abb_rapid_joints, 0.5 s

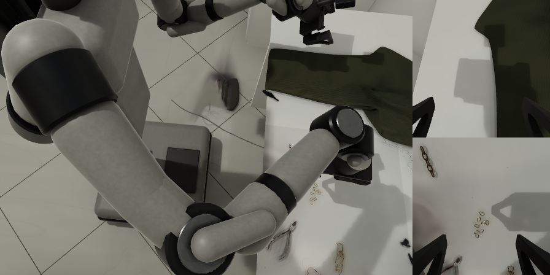R joints -59 36 -62 -96 -12 53 -75, 537 -127 86, 0 1 -100, 100 -9 0, 70. L joints 6 21 7 -140 5 78 -4, 552 282 109, 77 14 -63, -1 -97 -23, 90. Torso joints 520. Base. Camera 271 -321 739, -4 36 -93, 100 10 0
T_ROB_R: MoveAbsJ [-59.1,35.5,-62.1,-96.2,-12.0,53.1,-75.0], vmax, fine, tool0;
T_ROB_R: g_MoveTo 70.1;
T_ROB_L: MoveAbsJ [6.3,20.7,7.2,-139.5,4.6,77.7,-3.6], vmax, fine, tool0;
T_ROB_L: g_MoveTo 89.5;
Set_torso [520.0];
Set_base [0.0,0.0,0.0];

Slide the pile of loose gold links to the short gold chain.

T_ROB_R: MoveAbsJ [-52.4,30.5,-58.6,-91.2,-11.4,67.5,-68.8], vmax, fine, tool0;
T_ROB_R: g_MoveTo 19.5;
T_ROB_L: g_MoveTo 89.4;
Set_base [-0.1,-0.3,0.0];
